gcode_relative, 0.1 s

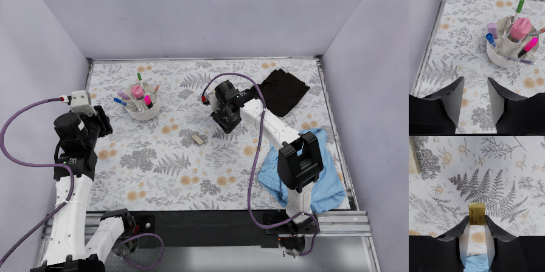R 363 -80 62, 15 22 -96, 75 -66 -4, 21. L 340 364 218, 88 15 -45, 17 -99 1, 37. Camera 4 9 896, 37 0 -93, -1 -100 -1

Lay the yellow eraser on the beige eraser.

T1 G91 G1 X-3.0 Y14.3 Z1.3 A-0.2 B0.0 C-0.3 S0.0
T2 G91 G1 X0.0 Y0.0 Z0.0 A0.0 B0.0 C0.0 S37.5
